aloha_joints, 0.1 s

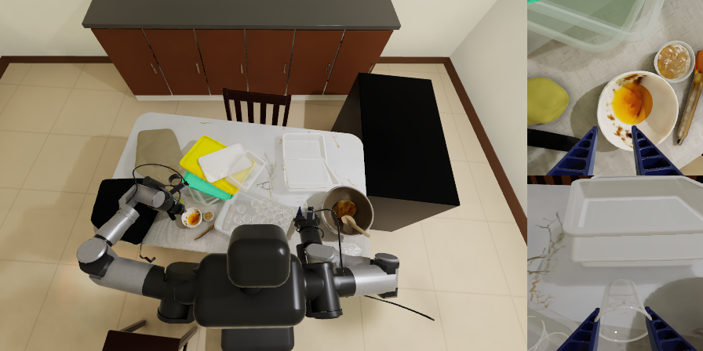R joints -11 -75 64 -142 41 69 12, 346 -257 116, 91 1 -41, 1 -100 1, 40. L joints -37 90 -41 -102 99 63 107, 349 344 111, 12 -26 -96, -62 -77 14, 32. Camera 5 -23 1271, 41 -3 -91, -2 -100 2
[-0.639, 1.572, -0.711, -1.781, 1.732, 1.106, 1.871, 0.31, -0.199, -1.304, 1.119, -2.470, 0.710, 1.208, 0.202, 0.39]

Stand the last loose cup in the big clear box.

[-0.639, 1.572, -0.711, -1.781, 1.732, 1.106, 1.871, 0.30, -0.185, -1.300, 1.108, -2.470, 0.712, 1.202, 0.201, 0.37]
